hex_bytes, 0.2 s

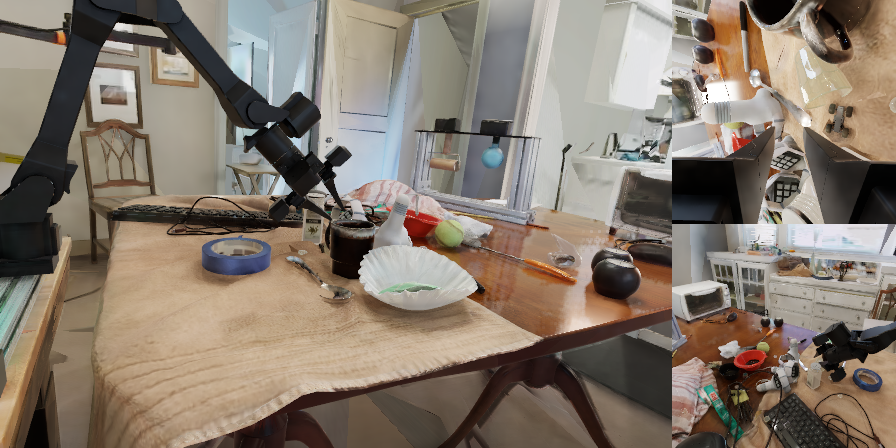R 10 153 760, 72 70 7, -69 72 -10, 25. Camera 241, 2 23 97, 100 -8 0

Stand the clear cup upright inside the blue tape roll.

8218A18BF7EB826801B53
